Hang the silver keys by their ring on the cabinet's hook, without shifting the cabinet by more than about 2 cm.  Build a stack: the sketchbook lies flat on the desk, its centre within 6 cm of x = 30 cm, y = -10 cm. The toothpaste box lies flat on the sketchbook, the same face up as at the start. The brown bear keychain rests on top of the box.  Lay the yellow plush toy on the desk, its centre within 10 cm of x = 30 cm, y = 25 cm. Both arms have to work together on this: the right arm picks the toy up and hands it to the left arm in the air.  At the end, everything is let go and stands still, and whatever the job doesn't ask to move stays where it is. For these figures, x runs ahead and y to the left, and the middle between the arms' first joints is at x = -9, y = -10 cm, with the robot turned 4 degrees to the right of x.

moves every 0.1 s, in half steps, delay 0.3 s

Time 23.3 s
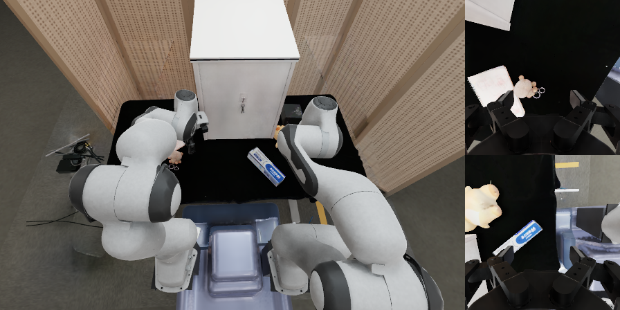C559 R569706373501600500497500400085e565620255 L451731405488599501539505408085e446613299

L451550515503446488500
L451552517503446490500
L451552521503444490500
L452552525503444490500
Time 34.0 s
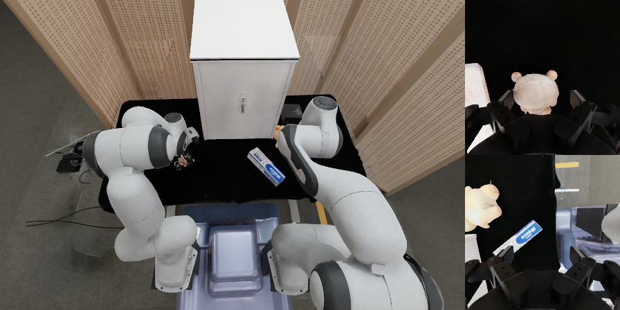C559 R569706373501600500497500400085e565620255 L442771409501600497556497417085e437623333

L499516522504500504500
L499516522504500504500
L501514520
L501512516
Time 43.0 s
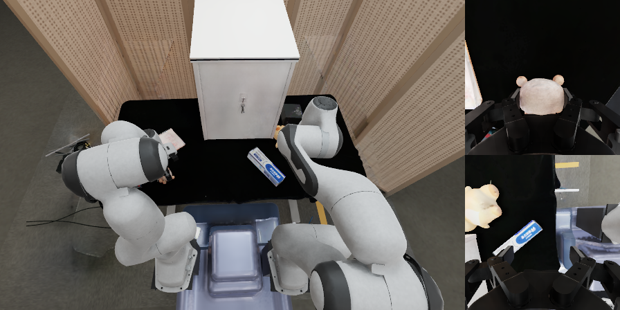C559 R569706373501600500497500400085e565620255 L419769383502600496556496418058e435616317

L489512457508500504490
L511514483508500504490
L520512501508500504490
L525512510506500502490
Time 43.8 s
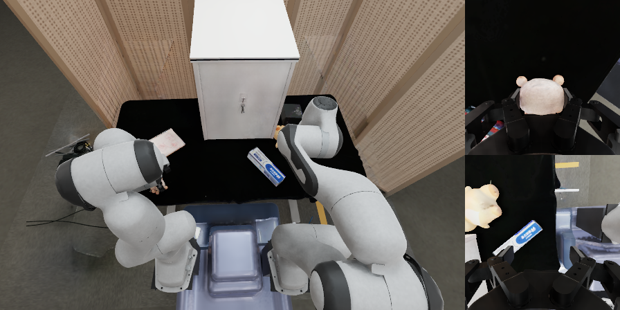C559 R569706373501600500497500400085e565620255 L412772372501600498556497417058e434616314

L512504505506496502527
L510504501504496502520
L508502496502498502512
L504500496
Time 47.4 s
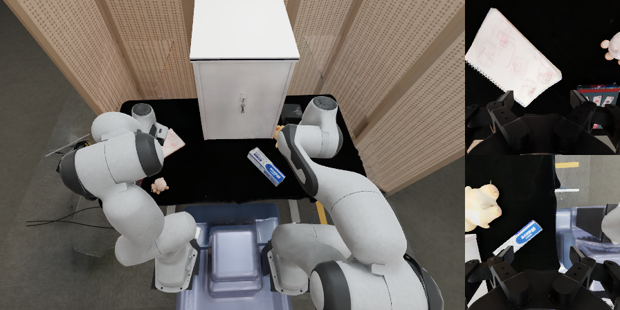C559 R569706373501600500497500400085e565620255 L400751416481598511486508401085e432618321

L477512591498540508500
L474512597498544508500
L479510585498538506500
L476510593498540508500
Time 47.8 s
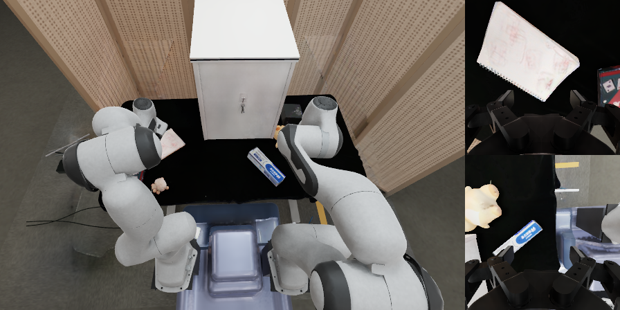C559 R569706373501600500497500400085e565620255 L397751426479597514469507405085e430621327

L476512599500542508500
L479510587500536506500
L476518593500538508500
L474522599500542508500
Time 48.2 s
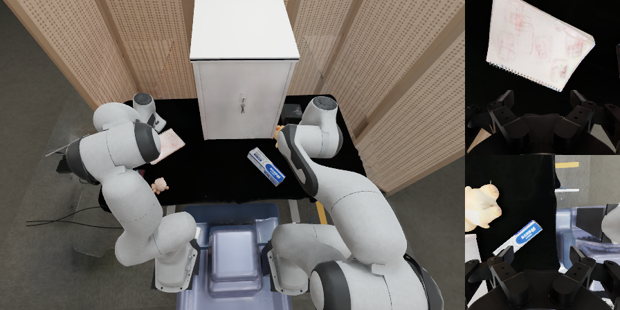C559 R569706373501600500497500400085e565620255 L393750437477596517452504412085e427625333

L477522587498538506500
L479550575498530504500
L480574563500524504500
L483590555500522502500
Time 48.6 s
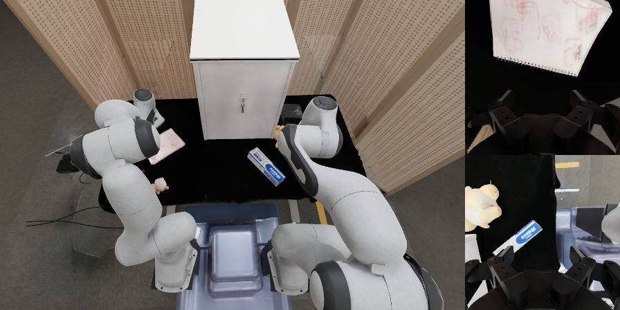C559 R569706373501600500497500400085e565620255 L391751446475594521439502421085e425628338

L484598541500516500500
L484590531500512500500
L484576525500508500500
L489560523
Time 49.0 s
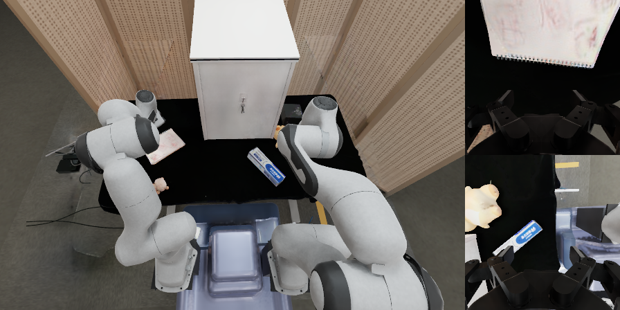C559 R569706373501600500497500400085e565620255 L390759454476594524429500429085e422636346

L491540523
L493532522
L493528522
L493526520
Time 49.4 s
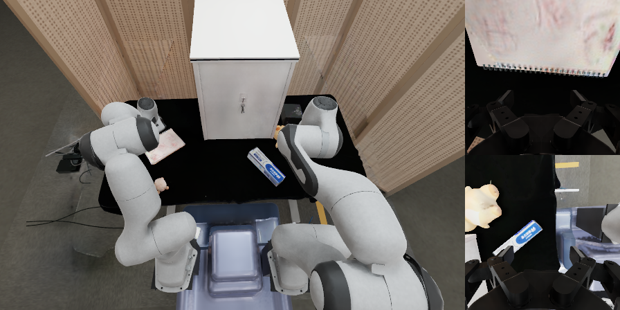C559 R569706373501600500497500400085e565620255 L388770455477594525427500431085e419642351

L493528518
L493524518
L493522518
L493520518
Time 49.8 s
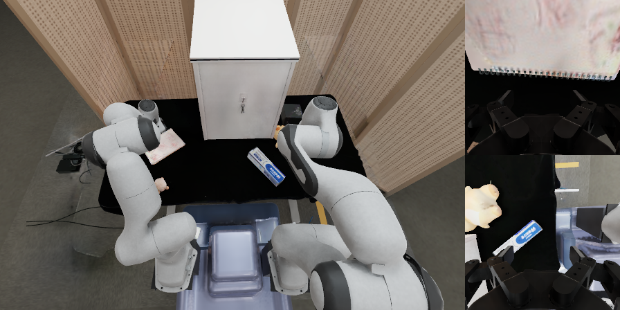C559 R569706373501600500497500400085e565620255 L389774456477594525426500432085e419644353

L493520516
L493520516
L493518516
L493514516
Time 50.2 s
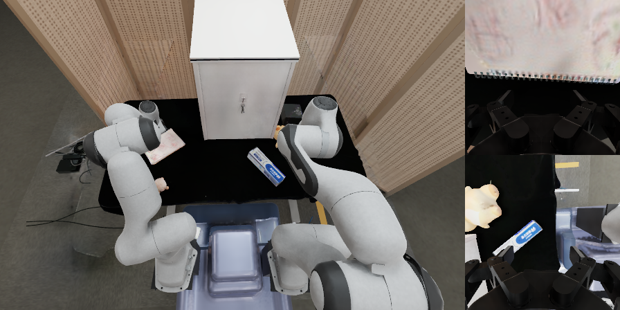C559 R569706373501600500497500400085e565620255 L388776456477594525426500433085e419646354

L493510516
L493508516
L493508516
L495508514
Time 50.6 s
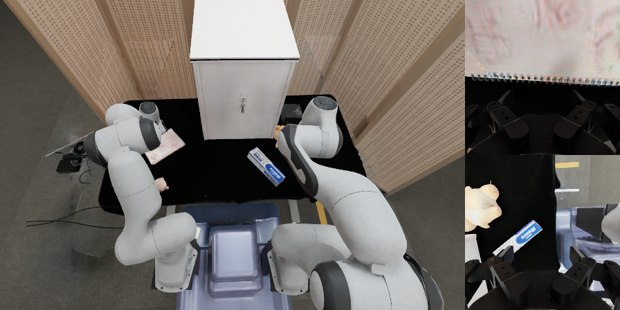C559 R569706373501600500497500400085e565620255 L388777456477594525426500433085e419646355

L497508510
L500504506
L500502504
hold
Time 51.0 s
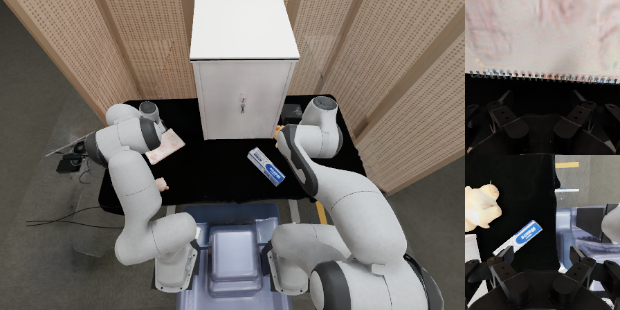C559 R569706373501600500497500400085e565620255 L388778457477594525426500432085e419647356

hold
hold
hold
L500496498
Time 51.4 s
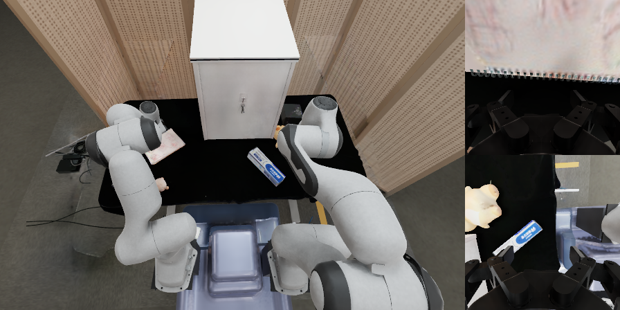C559 R569706373501600500497500400085e565620255 L388778458477594526426500432085e419648356

L502488496
L511486489498498500500
L517484479498496500500
L524484469498494500500
L529484458498492500500
L535484446498490500500
L540482438498490500500
L546482431498490500500
L548482429498488498500
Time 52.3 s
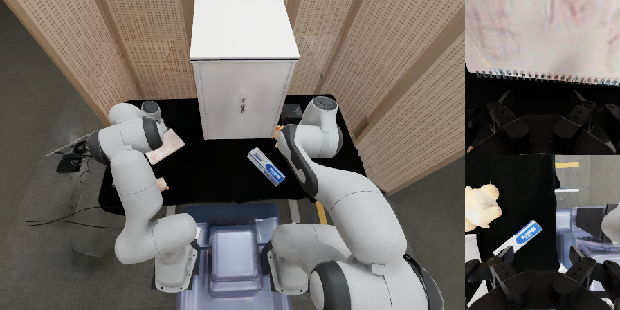C559 R569706373501600500497500400085e565620255 L390778458476594525428500430085e421648356

L551482425498488498500
L553482421498488498500
L553484419498488498500
L553484419498488496500
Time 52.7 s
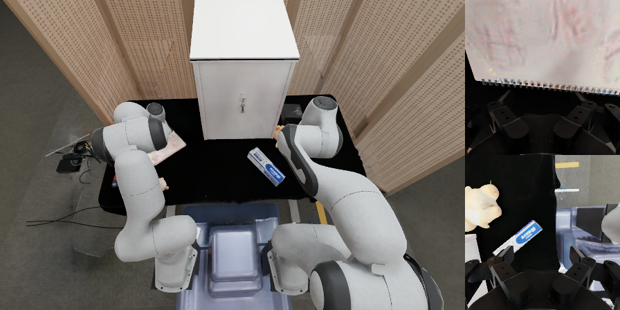C559 R569706373501600500497500400085e565620255 L393778454474593524431500427085e424645356

L555486421498486496500
L555488419498486496500
L555488421498486496500
L557492417498486496500
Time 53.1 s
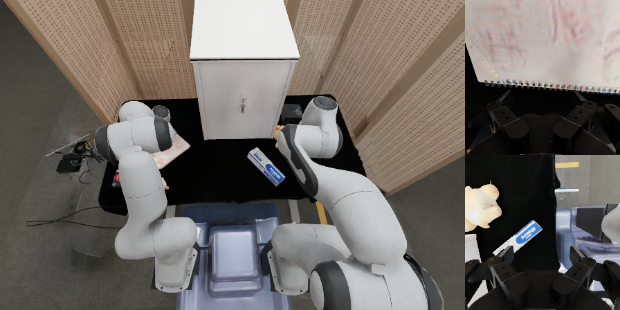C559 R569706373501600500497500400085e565620255 L400777448472593523436499423085e430641354

L559496415498486496500
L555492419498486496500
L557492417498486496500
L557492419498486496500
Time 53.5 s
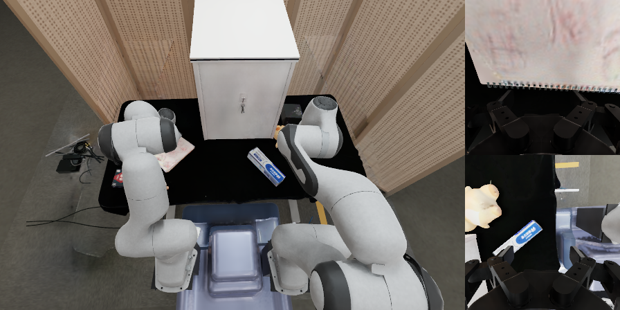C559 R569706373501600500497500400085e565620255 L406776442471593521441500419085e435638351

L559494417496486496500
L559496417496486496500
L559496419496486496500
L557496417496486498500
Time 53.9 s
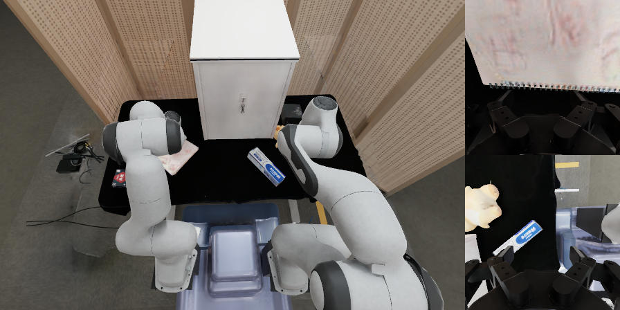C559 R569706373501600500497500400085e565620255 L412776437469593520446500416085e439635349

L557496417494486498500
L557496417494486498500
L557498417494486498500
L557498419494484498500
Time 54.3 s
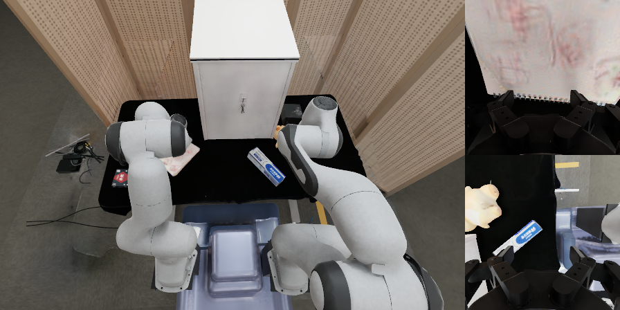C559 R569706373501600500497500400085e565620255 L419776432469593519450501413085e443633347

L557496419494484500500
L557498419494486500500
L557498419494486500500
L557498421494486500500
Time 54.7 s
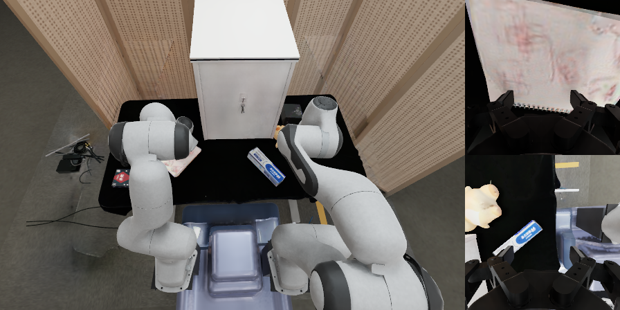C559 R569706373501600500497500400085e565620255 L425776427469593518455502411085e446631345

L555498421494486500500
L555498423494486500500
L557498423494486498500
L559498423494486498500
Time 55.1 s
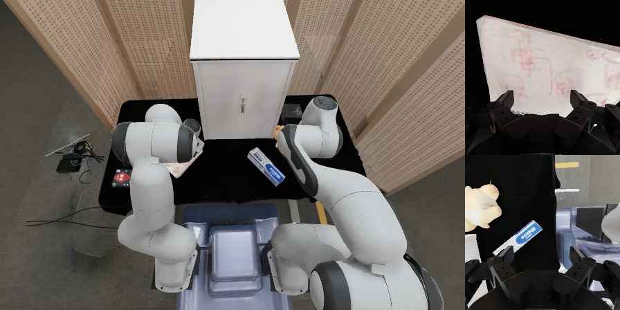C559 R569706373501600500497500400085e565620255 L434776422468593516461502408085e450629342

L559498421492486498500
L561498421492486498500
L563498422492484498500
L563498424494484498500
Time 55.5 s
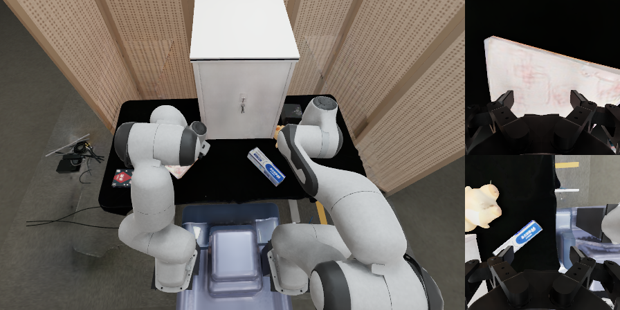C559 R569706373501600500497500400085e565620255 L441776418467593515465502406085e452628340

L561498423494484498500
L561498423492486498500
L559498423492486498500
L559498423492486498500
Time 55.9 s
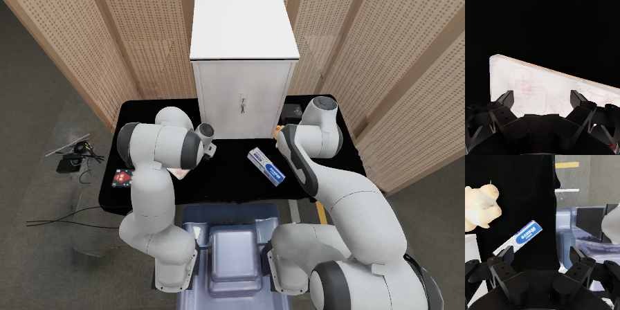C559 R569706373501600500497500400085e565620255 L448776414466593513470502405085e455627338

L552494427494486500500
L552492429494486500500
L552494427492486500500
L552494427492488500500
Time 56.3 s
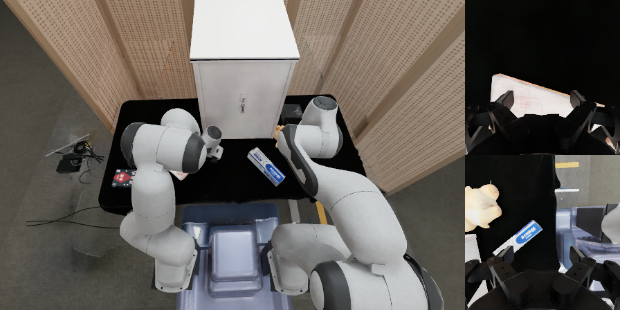C559 R569706373501600500497500400085e565620255 L457776410466594511475503403085e457627336

L536492436492490500500
L527490444494490500500
L519488447494490502500
L517488449494492502500
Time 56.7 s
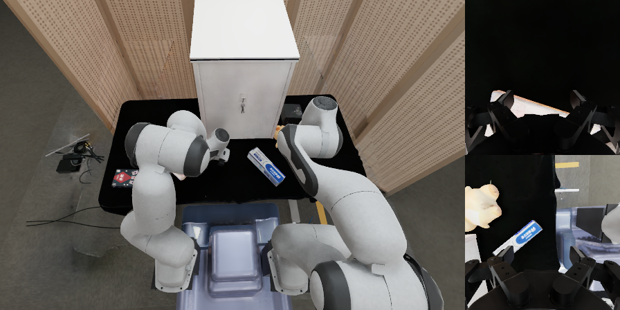C559 R569706373501600500497500400085e565620255 L465777405467594509480502402085e460626335

L515488451494492502500
L515488453494494502500
L513488455494494502500
L513488455494494500500
